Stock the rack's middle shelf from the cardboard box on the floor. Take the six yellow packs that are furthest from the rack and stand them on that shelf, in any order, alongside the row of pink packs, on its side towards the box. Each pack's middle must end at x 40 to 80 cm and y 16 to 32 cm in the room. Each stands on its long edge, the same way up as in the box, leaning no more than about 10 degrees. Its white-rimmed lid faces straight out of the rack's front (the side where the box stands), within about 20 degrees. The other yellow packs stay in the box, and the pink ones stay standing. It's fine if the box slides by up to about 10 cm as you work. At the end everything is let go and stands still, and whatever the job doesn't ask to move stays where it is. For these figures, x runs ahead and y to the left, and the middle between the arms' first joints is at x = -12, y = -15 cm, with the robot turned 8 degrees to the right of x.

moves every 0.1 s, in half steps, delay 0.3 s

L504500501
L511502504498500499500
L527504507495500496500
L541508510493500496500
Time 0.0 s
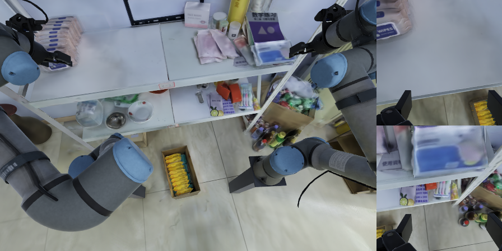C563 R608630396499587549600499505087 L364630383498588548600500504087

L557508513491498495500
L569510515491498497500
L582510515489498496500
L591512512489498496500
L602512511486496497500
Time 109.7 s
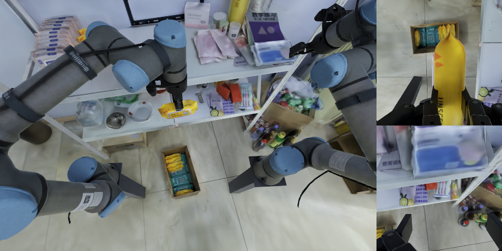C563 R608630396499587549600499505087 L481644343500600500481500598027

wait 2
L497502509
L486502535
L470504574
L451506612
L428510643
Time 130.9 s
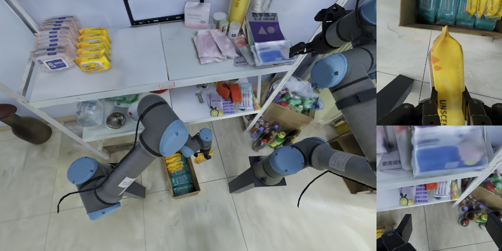C563 R608630396499587549600499505087 L522791341505600493462509592027

L486256554504508501490
L469256540506510502490
L453260526506508502490
L437268510504508501490
L425278498504508501490
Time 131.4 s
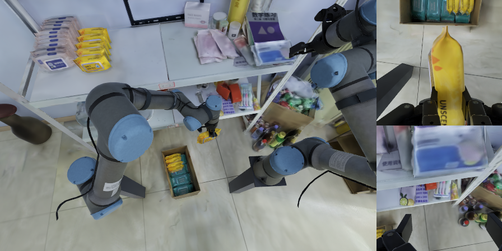C563 R608630396499587549600499505087 L524736357503600495469506595027

L417292484504508501490
L412308472504508501490
L409326463502506501490
L411346457502506501490
L414366456502506501490
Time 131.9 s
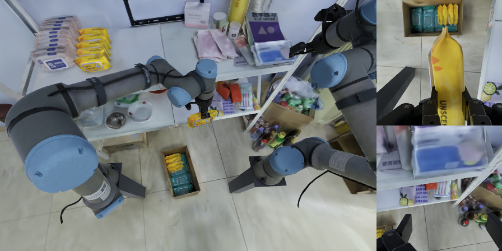C563 R608630396499587549600499505087 L506681357501600498476502597027

L420386456504506501490
L429408459
L443428464501504503490
L458448473
L474470485
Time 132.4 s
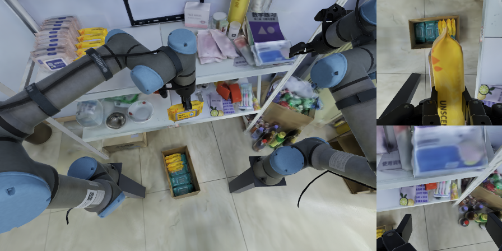C563 R608630396499587549600499505087 L488653347501600499480501598027

L489488494
L496496499
hold
hold
hold
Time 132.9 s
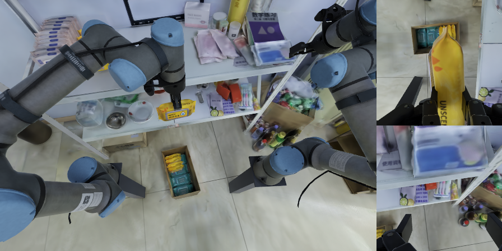C563 R608630396499587549600499505087 L481644343500600500481500598027

L497500509
L484502535
L465506571
L443508605
L418512630
L390514649
L364516657
L337518656
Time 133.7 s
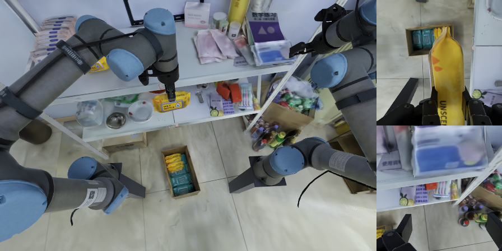C563 R608630396499587549600499505087 L474645356500600500481500598027

L314520648
L294520635
L282520614
L277520591
L283520566
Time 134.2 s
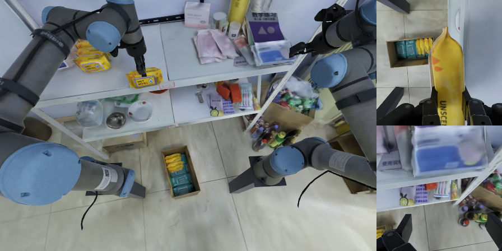C563 R608630396499587549600499505087 L434649394500600500481500598027

L295518544
L315516524
L346514511
L383512502
L429508499
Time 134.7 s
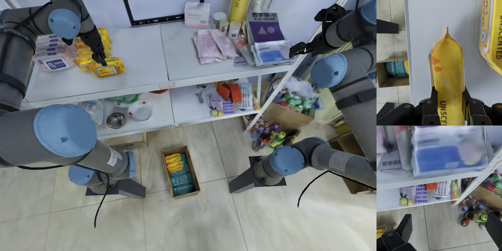C563 R608630396499587549600499505087 L389652409500600500481500598027

L469504498
L494502500
hold
hold
hold
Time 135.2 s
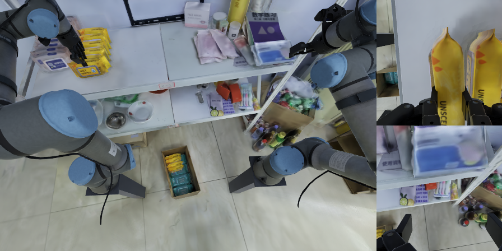C563 R608630396499587549600499505087 L369653409500600500481500598027

L500514500
L500526500
L500524500
L500518500
L500514500
L500516500
L500514500
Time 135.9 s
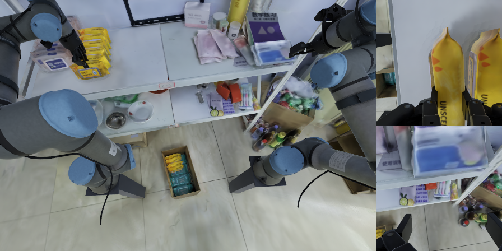C563 R608630396499587549600499505087 L369657409500600500481500598027

L500510500500500500514
L500504500500500500514
L500502500500500500514
L500500500500500500507
hold
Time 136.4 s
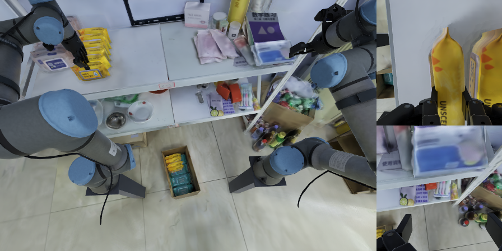C563 R608630396499587549600499505087 L369659409500600500481500598030

hold
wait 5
L500490500
L500478500
L500470500
L500470500
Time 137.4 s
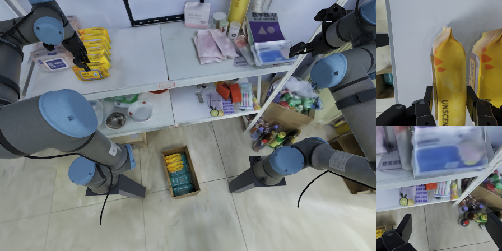C563 R608630396499587549600499505087 L369659409500600500481500598041

L500470500
L500468500
L500468500500500500540
L500468500500500500540
L500482500500500500540
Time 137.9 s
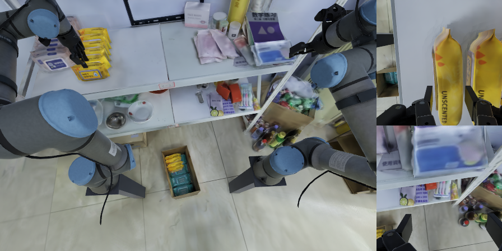C563 R608630396499587549600499505087 L369652409500600500481500598041

L500494500500500500534
L500500500500500500520
L500500500500500500507
hold
hold
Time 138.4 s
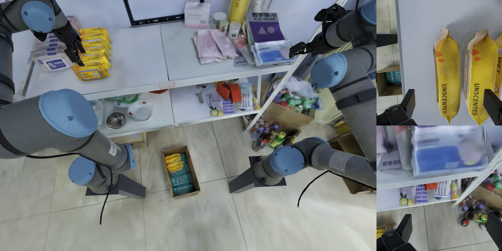C563 R608630396499587549600499505087 L369648409500600500481500598087

L515482488504500501500
L550440452512500502500
L594394403523500506500
L616374368530500506500
L610390364530500506500
L575428399520500503500
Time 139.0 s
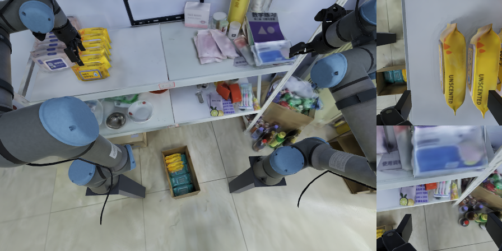C563 R608630396499587549600499505087 L374642404499600504481496598088

L536470451508500501500
L508494488
hold
hold
hold
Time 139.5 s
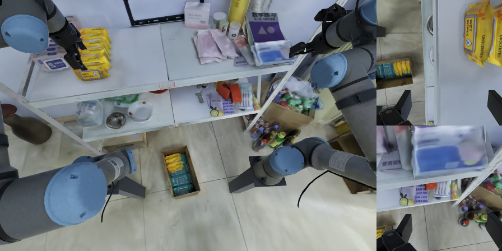C563 R608630396499587549600499505087 L392624382496598520482479596088

hold
hold
hold
hold
hold
